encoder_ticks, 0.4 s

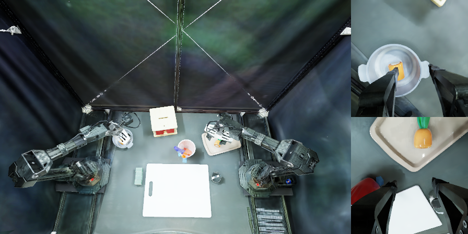R joints -40 -5 27 2 70 76, 177 -223 127, -4 -2 -100, -42 -91 3, 49. L joints 46 -23 46 0 45 -3, 201 276 120, 23 -24 -94, -66 -75 3, 46. Camera -165 8 1134, 44 -1 -90, 2 -100 2
1596,1991,2351,2069,2846,2912,49,2572,1789,2576,2045,2564,2011,46

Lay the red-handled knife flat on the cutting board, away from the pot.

1659,2004,2220,2093,2951,2969,48,2510,1865,2451,2012,2648,2014,46
